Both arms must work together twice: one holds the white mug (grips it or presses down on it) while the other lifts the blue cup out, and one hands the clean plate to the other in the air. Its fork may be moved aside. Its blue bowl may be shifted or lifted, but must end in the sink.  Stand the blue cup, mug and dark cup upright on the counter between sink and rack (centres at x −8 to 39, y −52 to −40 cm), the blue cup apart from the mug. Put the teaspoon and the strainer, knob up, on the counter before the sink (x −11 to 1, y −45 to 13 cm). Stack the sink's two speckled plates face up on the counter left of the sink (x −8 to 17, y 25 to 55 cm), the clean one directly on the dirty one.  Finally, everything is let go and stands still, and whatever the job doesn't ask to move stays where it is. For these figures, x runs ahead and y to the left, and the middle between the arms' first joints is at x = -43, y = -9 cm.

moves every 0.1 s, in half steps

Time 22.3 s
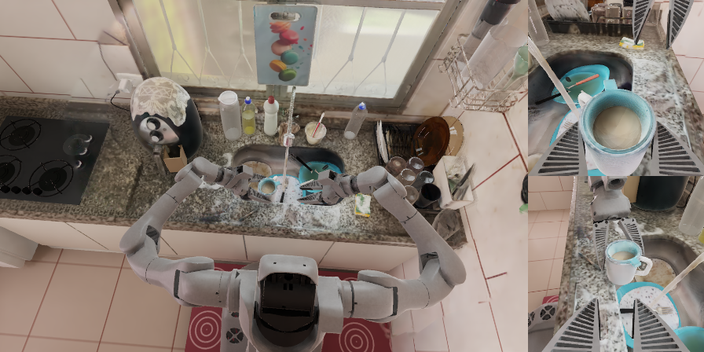C561 R541783389432572517523499597045e632743302 L511800399579561501504498400097e402731325

R477460546504480496500 L510490493504524498500
R478472532502482498495 L510492493502520498500
R480478526502484498495e492470549 L508496493500516500500
R484484521502488498500e499466538 L506496496502512500500e508478525
R492478521502492500500 L504498498502510500500e504472524
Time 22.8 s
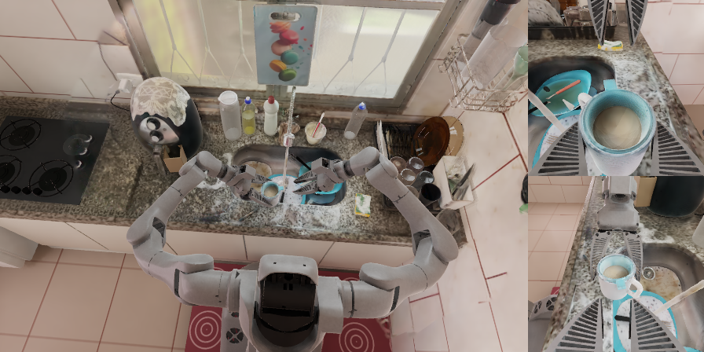C561 R536779394433573507510499600038e629738316 L514801395579560489488497401097e406730331

R491484515500492500500 L494490506502508502500
R491492509500492500500 L496490506502506500500
R491494509502492498500e504474520 L502496500502506500500
R491498509500492498500e506468520 L500502496500508500500e505482518
R495484516 L500500496500508500500e506476520
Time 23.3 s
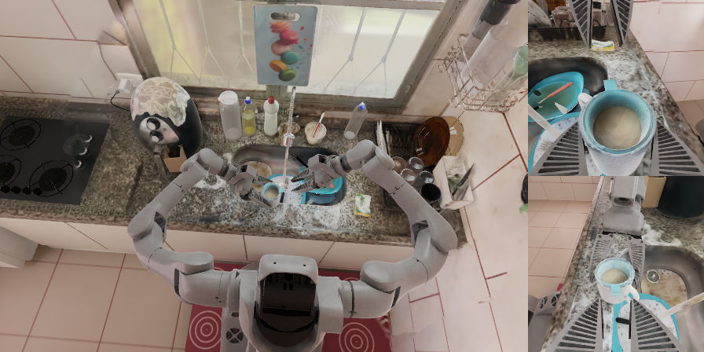C561 R534779396433574502503500600038e628734321 L514801393578560483481497402097e407727335

R497486512 L497490510
R496494500 L497492510
R498498498 L496498504
R496498496 L496498502
R496498496 L498500502
hold
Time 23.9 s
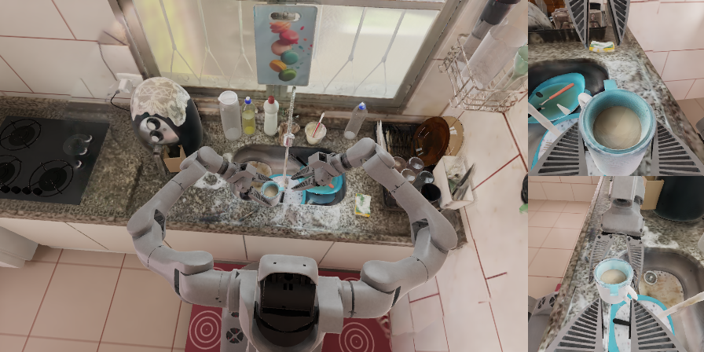C561 R533778397433574502503500600038e627734322 L514799395578561483480498402097e407725336

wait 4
R494508500
R488514501
R478528502500498500495
R470542504500500498495e493502509
R470544506e492502507
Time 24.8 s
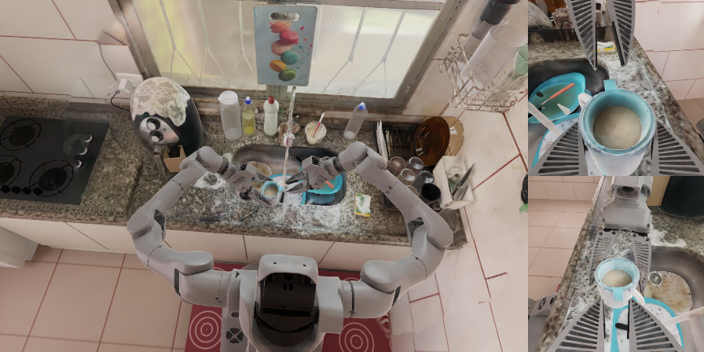C561 R528784396433574501502501600033e626735323 L514799395578561483480498402097e407725336

R471526510
R476524506
R484524503
R496516504
R502510504
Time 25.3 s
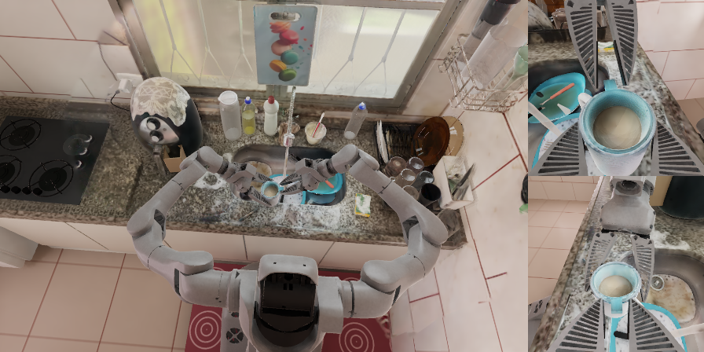C561 R523788396433574501502500600033e624737325 L514799395578561483480498402097e407725336

R506508506500502498467
R506506506502502498467
R504504502500500500486
R504504502500500500487
R504502502500500500487
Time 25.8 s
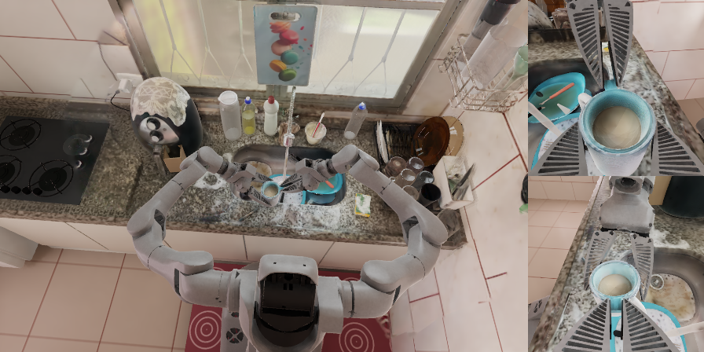C561 R523789397433574501502500600014e624736325 L514800395578561483480498402097e407725336

R502490502e506484504
R502476502
R500440504
R498414502
R498400502
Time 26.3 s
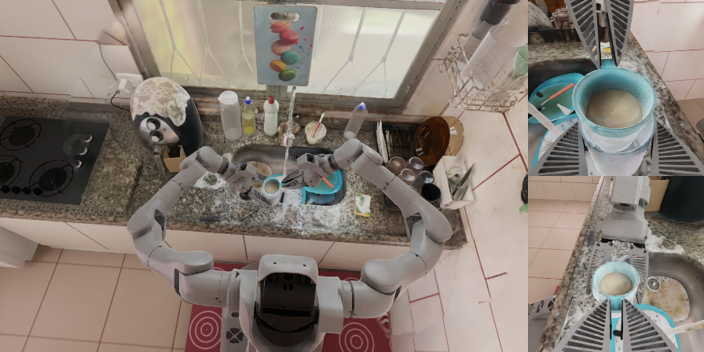C561 R524778397433575501502500600014e625731327 L514799395578560483480498402097e407725336

R498402500
R496426498
R494448498
R492470495e506474506
R494482494e506480502
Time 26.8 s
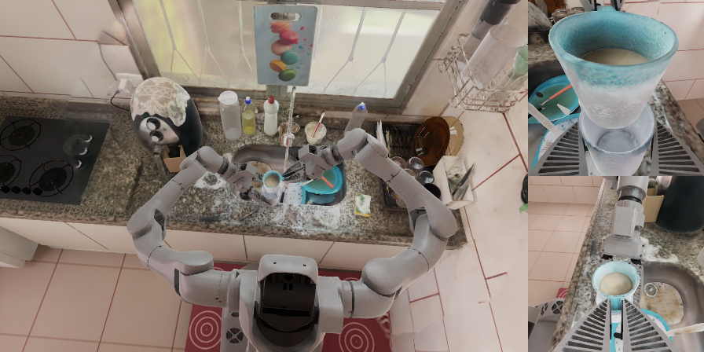C561 R524767397433575501503500600014e625725330 L514799395578560483480498402096e407725336

R498486500
R496490498
R494490496
R494490496
R496494498
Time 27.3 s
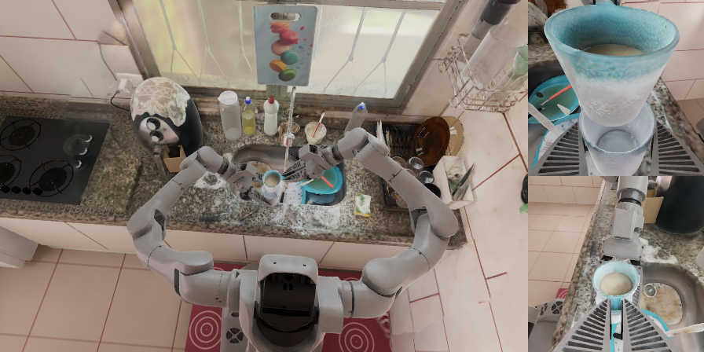C561 R524766397433574501502500600014e626724330 L514799395578560483480498402096e407725336

R498496500
hold
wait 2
R512498501500504500490
R524498504500508502490
R549504510500514502490
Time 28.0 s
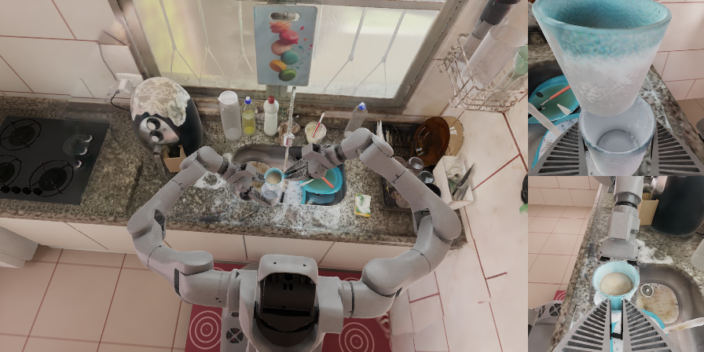C561 R527764398432573504506499600014e628723327 L514799395578560483480498402096e407725336

R565506513500520502490 Le496480506
R571506515500522504490 Le496476506
R573510514498522504490 L499488508
R572516520498522502490 L502496502
R568516527498524500490 L502502496
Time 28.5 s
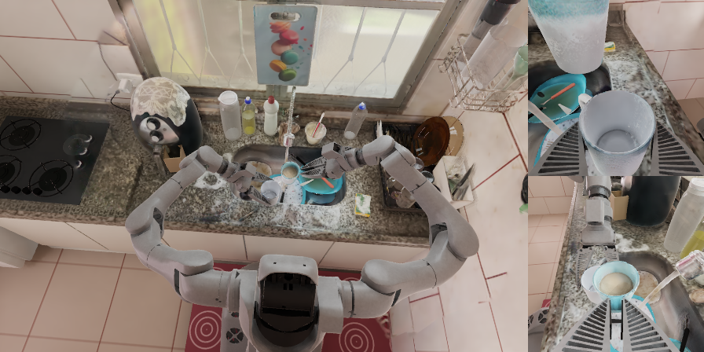C561 R544764403432571518524499597014e636723316 L514799395578561483480499402096e407723337

R565520533498526500490 L502502496
R563524539498528500490 Le498478506
R559528542498528498490 L512500501500496500500e496478506
R558530544498528498490 L521492510504494500500
R555528542498528498490 L544500499500488500500
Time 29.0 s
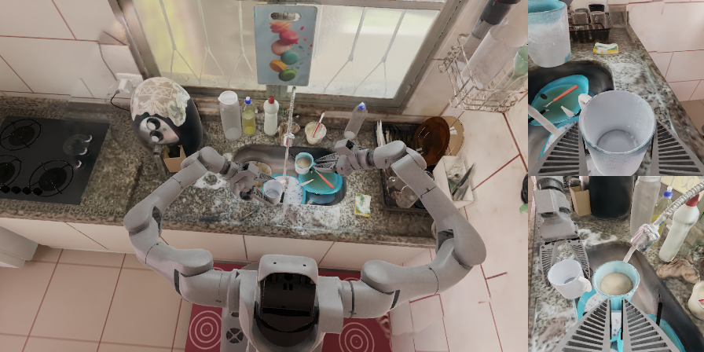C561 R558768414437570533546499589014e638723310 L518798396579560487484500401096e407721338

R557528542496530498490 L560506493498484500500
R559528540496530498490e496524494 L565508489496484500500
R559530540498528498490e494528494 L567506491496484500500
R556548528496526498490 L571506490498484500500
R558540528496528500490 L571506488498484500500
